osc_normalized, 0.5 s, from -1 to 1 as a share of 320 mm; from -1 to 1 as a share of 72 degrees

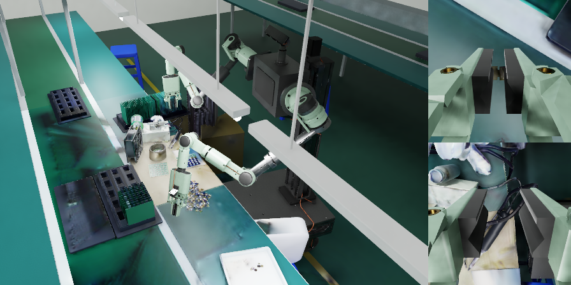R 403 -462 168, -1 -2 -100, -100 0 1, 25. L 608 322 63, 27 30 -92, 64 -77 -6, 8. Camera 867 1535 1282, -28 -78 -56, -94 34 0

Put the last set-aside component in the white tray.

[0.000, 0.000, 0.000, 0.000, 0.000, 0.000, 0.28, -0.104, 0.480, 0.008, -0.037, 0.134, -0.030, 0.82]
